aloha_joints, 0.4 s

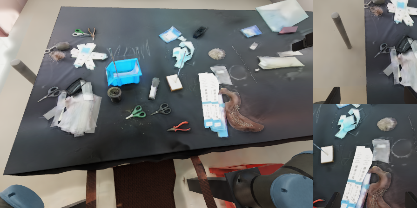R joints -73 -53 -111 -78 84 15, 369 -507 428, 48 1 -88, 1 -100 -1, 88. L joints -50 -58 -109 -83 74 40, 394 509 419, 45 -1 -89, -5 -100 -1, 88. Camera 124 -17 656, 45 -15 -88, -17 -98 8
[-0.872, -1.011, -1.904, -1.447, 1.291, 0.699, 1.00, -1.268, -0.933, -1.945, -1.369, 1.463, 0.256, 1.00]

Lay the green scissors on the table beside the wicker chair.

[-1.219, -1.280, -1.823, -1.351, 1.371, 0.641, 1.00, -1.268, -0.933, -1.945, -1.369, 1.463, 0.256, 1.00]
